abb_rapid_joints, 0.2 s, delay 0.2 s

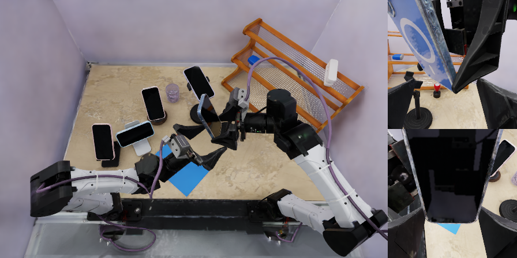R joints 29 58 66 -30 -48 -13, 191 -62 329, 19 95 -26, 97 -21 -8, 76. L joints -71 70 30 63 -14 1, 166 -54 318, 52 -77 37, -85 -53 9, 89. Camera -152 11 957, 48 -1 -88, 0 -100 1
T_ROB_R: MoveAbsJ [28.7,58.0,65.7,-30.3,-47.5,-13.2], vmax, fine, tool0;
T_ROB_R: g_MoveTo 75.6;
T_ROB_L: MoveAbsJ [-71.5,70.2,30.1,63.3,-14.2,0.7], vmax, fine, tool0;
T_ROB_L: g_MoveTo 89.2;

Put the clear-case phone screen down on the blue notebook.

T_ROB_R: MoveAbsJ [38.2,48.0,54.2,-14.8,-56.4,0.4], vmax, fine, tool0;
T_ROB_R: g_MoveTo 62.6;
T_ROB_L: MoveAbsJ [-74.3,55.4,19.4,72.1,-2.6,-8.5], vmax, fine, tool0;
